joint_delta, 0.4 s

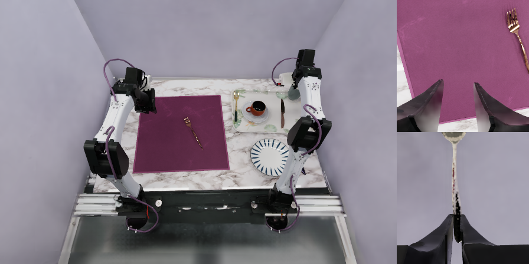R joints -10 125 128 -51 29 -105, 526 -509 257, 49 -57 -66, 83 8 55, 8. L joints -4 97 94 -57 7 -7, 386 257 196, 49 -16 -86, -2 -99 17, 36. Camera -158 32 947, 49 0 -87, 1 -100 0

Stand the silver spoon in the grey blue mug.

R512593609483539421492 L503513505492514512500
